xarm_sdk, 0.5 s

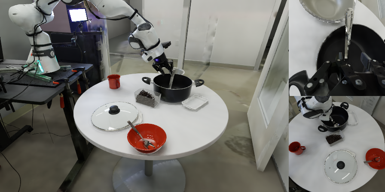R 788 81 141, 38 35 -86, 92 -28 29, 45. Camera 838 -971 549, -16 86 -48, 98 19 0
arm.set_servo_cartesian([788.3, 80.9, 141.3, 161.4, -25.3, 81.4])
arm.set_gripper_position(450)

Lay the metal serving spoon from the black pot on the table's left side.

arm.set_servo_cartesian([806.9, 99.6, 98.8, 161.5, -31.3, 82.8])
arm.set_gripper_position(453)
